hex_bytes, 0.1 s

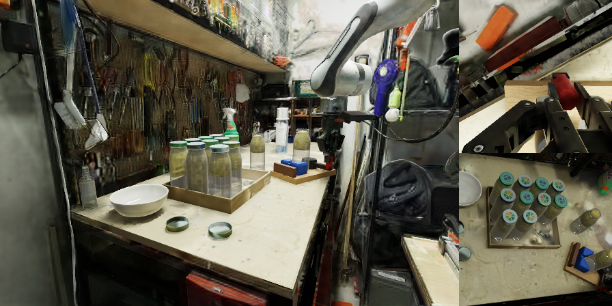R 366 187 819, 0 100 0, -85 0 -53, 23. Camera 262, 0 19 98, 100 1 0

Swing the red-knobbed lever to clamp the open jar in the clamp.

8017D880080080077EFF8
